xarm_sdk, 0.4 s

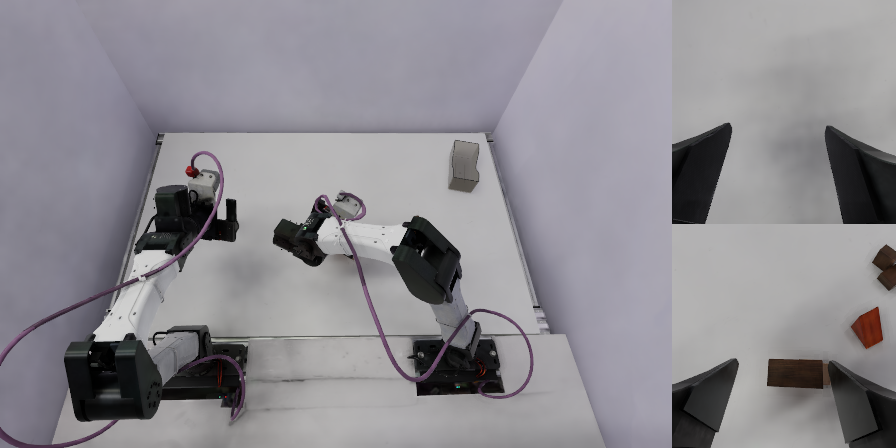R 311 -32 109, 78 -45 -44, -53 -84 -9, 90. L 306 277 154, 76 -20 -61, -22 -97 5, 91. Camera -177 15 940, 51 -4 -86, -2 -100 3
right.set_servo_cartesian([311.0, -32.0, 108.7, -168.7, -63.0, -42.5])
right.set_gripper_position(845)
left.set_servo_cartesian([306.1, 276.8, 154.0, 175.7, -52.1, -9.6])
left.set_gripper_position(850)

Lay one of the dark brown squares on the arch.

right.set_servo_cartesian([321.9, -82.3, 127.8, -170.6, -58.4, -30.8])
right.set_gripper_position(679)
left.set_servo_cartesian([306.2, 276.8, 154.1, 175.7, -52.2, -9.6])
